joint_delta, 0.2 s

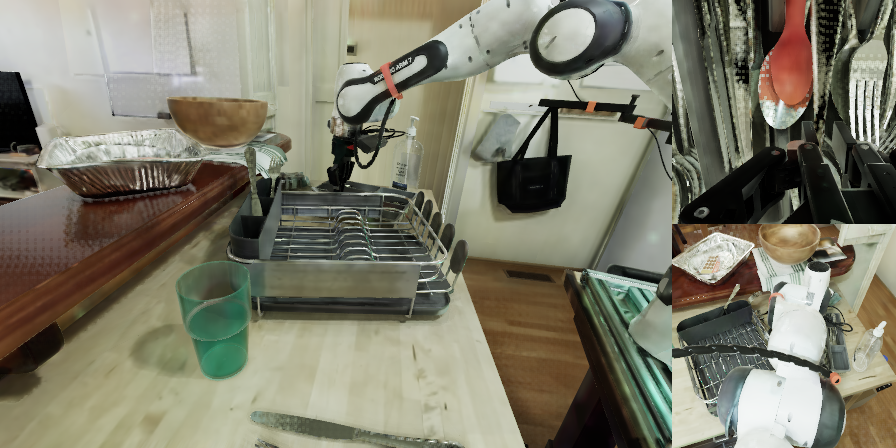R joints -18 50 2 -70 -1 124 -12, 746 -216 59, 7 0 -100, 7 100 0, 16. Camera 397 638 374, 35 -84 -42, -92 -40 4

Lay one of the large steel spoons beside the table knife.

R502512499503498518503500
